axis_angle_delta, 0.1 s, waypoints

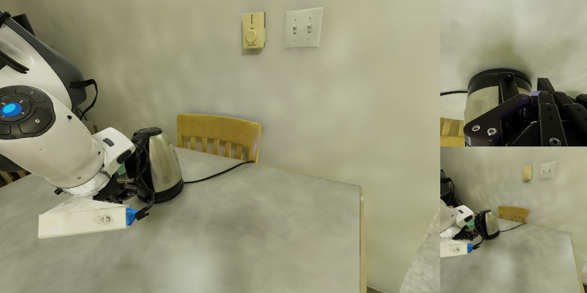R 506 -35 123, 40 40 -82, -60 80 9, 0. Camera 279 -473 460, 76 46 -45, 48 -87 -8

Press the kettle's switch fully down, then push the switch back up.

position: 4.3 -0.5 -3.0; rotation: 0.73 -0.49 -0.48 12.6
